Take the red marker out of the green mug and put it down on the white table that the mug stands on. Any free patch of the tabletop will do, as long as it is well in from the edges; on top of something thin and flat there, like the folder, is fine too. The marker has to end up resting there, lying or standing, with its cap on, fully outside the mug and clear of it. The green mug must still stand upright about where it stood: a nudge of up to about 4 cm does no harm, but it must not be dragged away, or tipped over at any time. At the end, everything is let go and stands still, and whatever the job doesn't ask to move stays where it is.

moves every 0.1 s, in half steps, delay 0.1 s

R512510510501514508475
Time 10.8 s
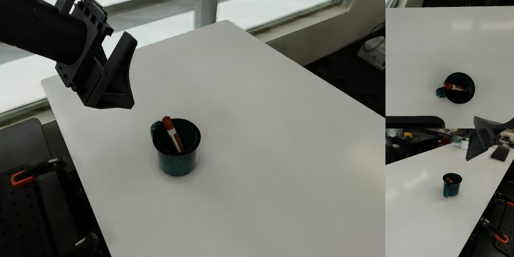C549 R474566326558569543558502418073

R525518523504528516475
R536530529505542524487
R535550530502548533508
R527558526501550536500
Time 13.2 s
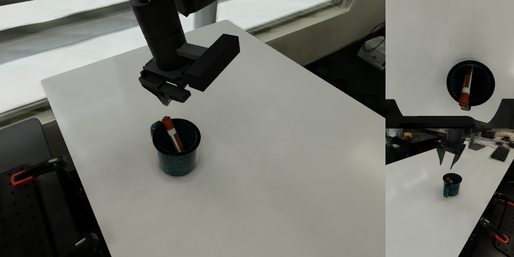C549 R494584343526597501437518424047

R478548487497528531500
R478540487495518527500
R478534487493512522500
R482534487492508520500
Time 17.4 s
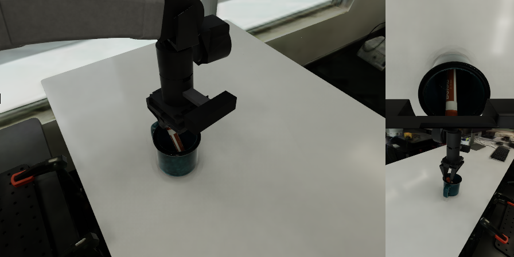C549 R491602341505600494424500435025

R493500492497500503482
R490500491495500504485
R490500491495500504485
R491500493497500503485
R489480493
R488460496
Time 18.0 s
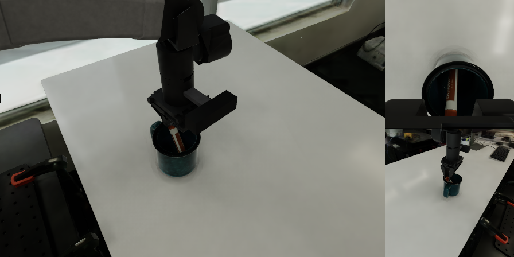C549 R491602342506600494424500435017

R484436504499504496490
R488412515501510487490
R492412520507520472490
R496406525510526458490
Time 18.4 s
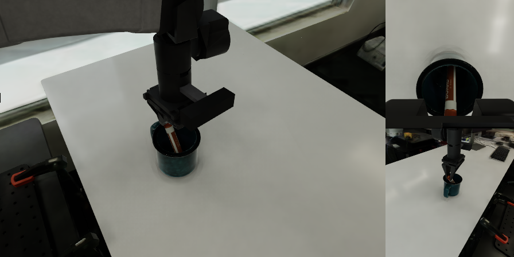C549 R489599340503599490422497437016

R495402525515532449490
R508404533520534444490
R520414535523536440490
R526424535523538440490
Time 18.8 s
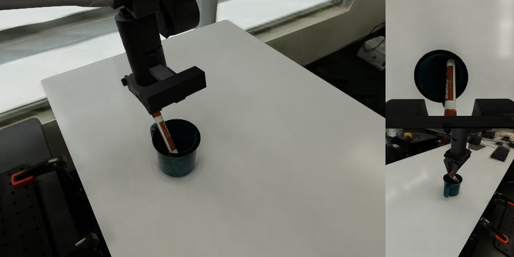C549 R484591341518598488415509448016

R527426537525538440490
R527422537525538440490
R528426535524528450490
R530432529523518464490
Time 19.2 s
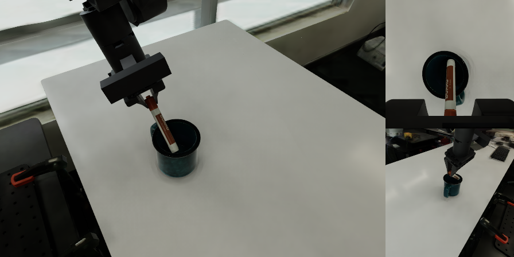C549 R483588342536592485412528461016

R529440527522512473490
R522446526520506480490
R515448524519502482490
R513450525518500485490
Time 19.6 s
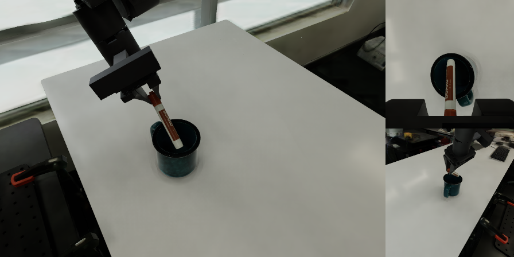C549 R485586343543589484413536467016

R510456522515500488490
R504468518512500491490
R503480514507498495490
R502488512
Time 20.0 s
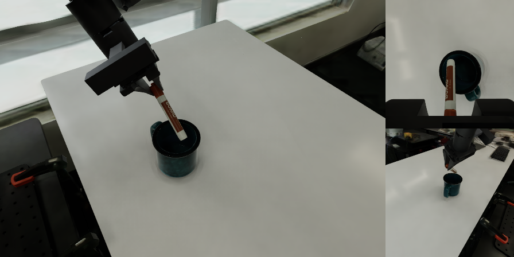C549 R486581345547587489415542470016

R502492506
R501492504
R501494504
R499496503
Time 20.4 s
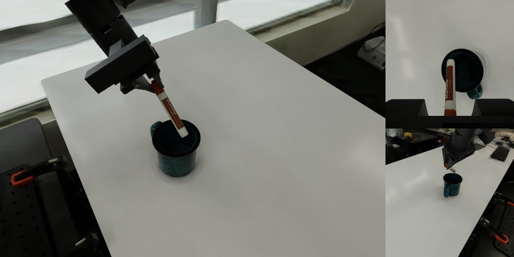C549 R487580345548587490415544470016

R498500501
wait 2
R505502513491492499490
R511502524482486498490
R520512535470478498490
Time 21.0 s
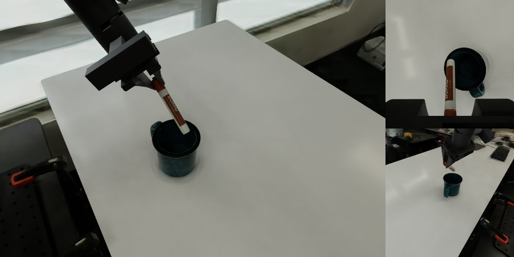C549 R487578347550586492417546470016

R521544533453474500490
R517576522440472505490
R512586510434470505490
R512582504433470504490
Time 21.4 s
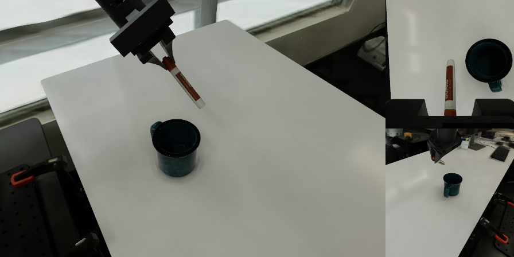C549 R492576358557582491425547454016

R513578501436470500490
R515582499436470500490
R515590499436470500490
R515600499434470501490
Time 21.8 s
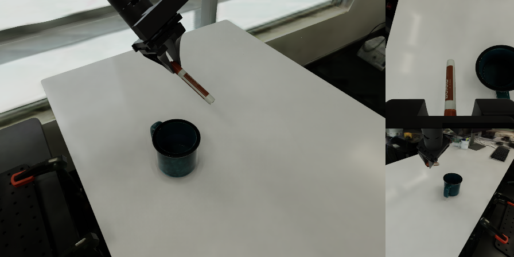C549 R495582363562577482435537434016

R514606497436470500490
R513610495437470498490
R515612499440468494490
R518618502444470493490
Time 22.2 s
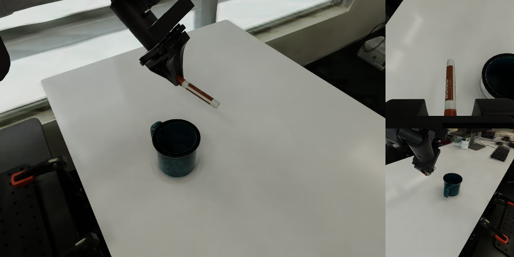C549 R496593365566571474447520418016

R515632499445470495490
R512620491454478498490
R508624486464488501490
R508622486477494500490
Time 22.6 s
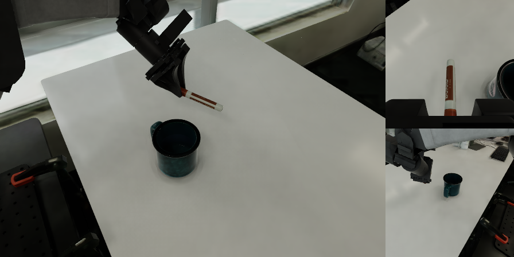C549 R498606368572563472460505409016

R506606487481498501490
R500606483482498503490
R499600481484500502490
R499590479484500502490
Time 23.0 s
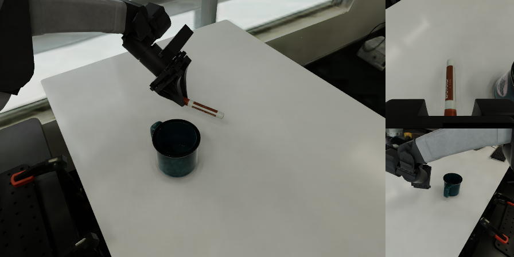C549 R499613369573562472461505408016

R496586478482500503490
R495580476482500503490
R492576473482500504490
R491570471481500505533
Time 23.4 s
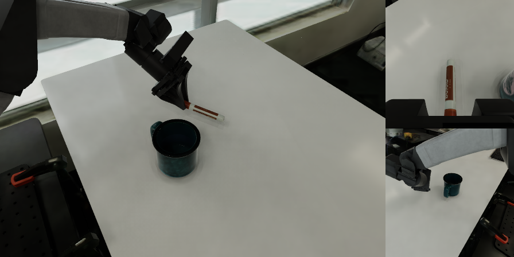C549 R500616369574562473461506408016

R490566472481500505533
R490564472481500505530
R490564472481500505509
R489566470481500507500
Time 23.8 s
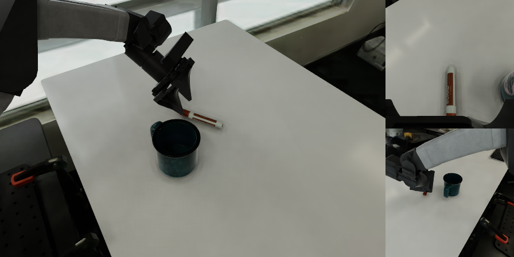C549 R500617369574561473461506408050

R488560473481500507500
R490540480487500505500
R497512493
R500500500500500500500
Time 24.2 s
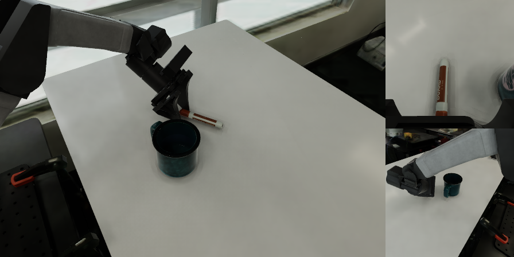C549 R499624367573560468461499408049

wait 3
R498480501
R496460501
R485428506
R474394512
R457372522
R442364528505502496500
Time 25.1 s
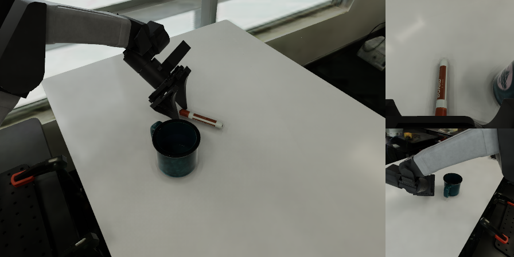C549 R497620367573561468462496407049

R452390516506504498500
R470418498506504498500
R490440485504506499500
R502446482506508498500
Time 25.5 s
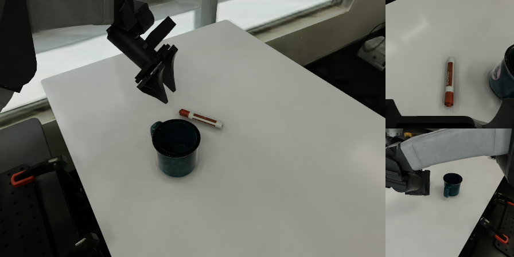C549 R489611373574560469465496407049

R505446485507508497500
R507446489509506497500
R509446495511506494500
R511450500511504494500
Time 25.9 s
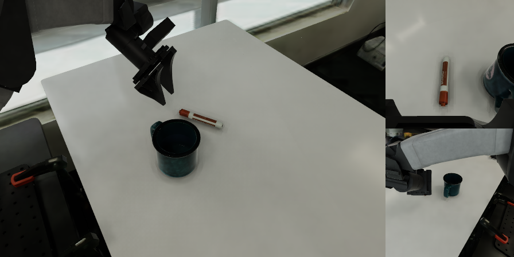C549 R488610371573560467463494407049

R509466501507502497500
R505488502
R500506500
R497512499
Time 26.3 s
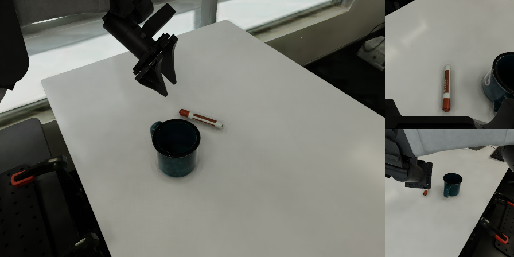C549 R490603371574560469462500408049

R498512501
R498512501
R498512501
R498512501
R498512501
R498512501
R498510501
R498510501
R498510501
R498510501
R498510501
R498510501
R498510501
R498510501
R498508501
R500508500
R500508500
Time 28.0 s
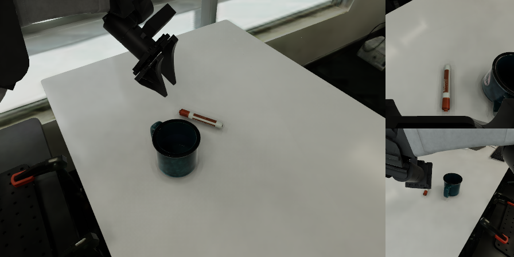C549 R490604371573560469462499408049

R500506500
hold
hold
hold
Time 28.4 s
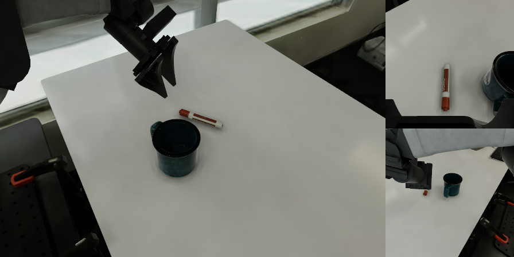C549 R490604371573561469462498408049

hold
hold
hold
hold
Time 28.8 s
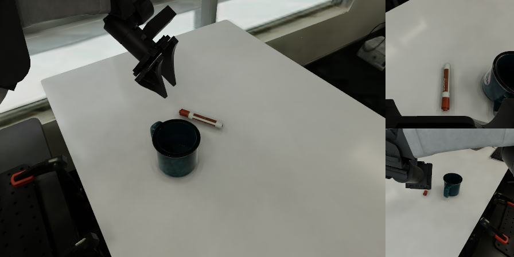C549 R490604371573561469462498408049

done
